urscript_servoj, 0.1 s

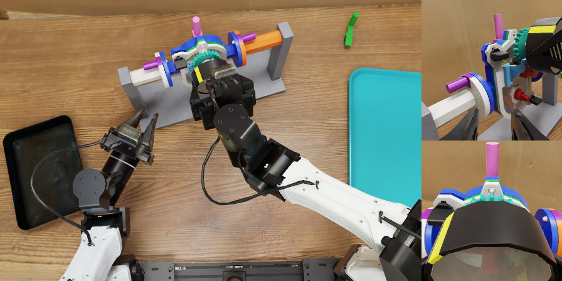R joints 47 90 57 15 30 9, 384 44 262, 93 28 -24, 29 -96 1, 80. L joints 4 64 10 59 30 5, 319 182 240, 89 -45 9, -44 -89 -13, 26. Camera 30 42 908, 33 2 -94, -2 -100 -2
servoj([0.8267, 1.5732, 0.9951, 0.2619, 0.5212, 0.1599]) # right
rq_move(37) # right
servoj([0.0652, 1.1123, 0.1674, 1.0281, 0.5303, 0.0885]) # left
rq_move(184) # left

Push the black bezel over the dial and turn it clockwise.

servoj([0.8284, 1.5897, 0.9947, 0.2914, 0.5357, 0.1442]) # right
rq_move(71) # right
rq_move(181) # left
